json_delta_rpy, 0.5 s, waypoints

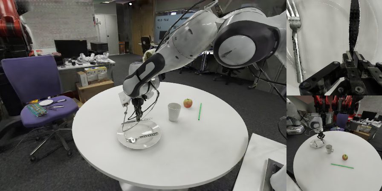R 687 81 67, 1 0 -100, 87 -49 1, 9. Camera 179 563 567, 62 -65 -44, -72 -69 -1

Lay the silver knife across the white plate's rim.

{"arm": {"position": {"x": 14.3, "y": 1.7, "z": -24.5}, "rotation": {"roll": 0.2, "pitch": 0.6, "yaw": -1.5}, "grip": 0.00}}
